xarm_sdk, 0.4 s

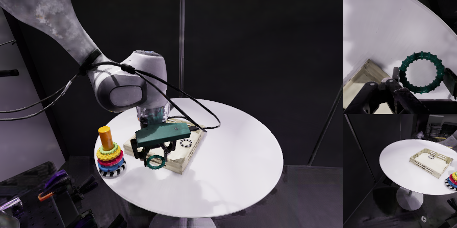R 441 -141 115, -1 -1 -100, -90 45 0, 66. Camera 185 -486 528, 61 63 -48, 72 -69 -1
arm.set_servo_cartesian([440.8, -141.4, 115.1, 179.9, -0.7, -116.5])
arm.set_gripper_position(633)

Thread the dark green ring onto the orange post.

arm.set_servo_cartesian([389.8, -29.6, 214.4, 179.3, 0.0, -104.7])
arm.set_gripper_position(414)
